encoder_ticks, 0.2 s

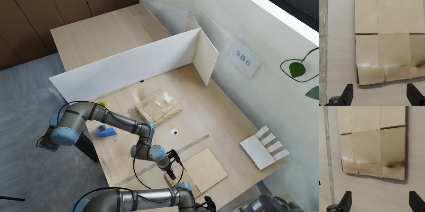R joints -110 -115 -90 -78 116 -26, 539 -520 140, -2 47 -88, 3 -88 -47, 88. L joints -130 -131 -71 -52 87 -43, 532 -330 133, 21 -24 -95, 2 -97 25, 83. Camera 357 -516 1342, 24 46 -85, 89 -45 0
795,739,1024,1160,3367,1756,88,574,562,1241,1456,3033,1559,83

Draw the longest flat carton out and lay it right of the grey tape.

done
